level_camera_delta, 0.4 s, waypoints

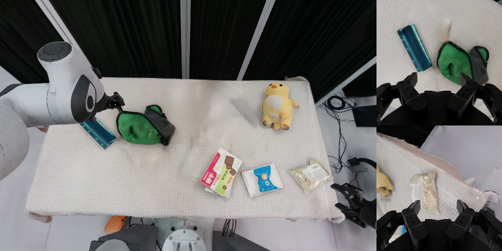R 546 786 42, -23 84 48, 36 54 -76, 75. L -281 684 312, -1 100 0, 91 1 42, 85. Camera 851, 1 93 37, 100 -1 0

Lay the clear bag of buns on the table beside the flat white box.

R504429489501500500510 L500500501500500500501
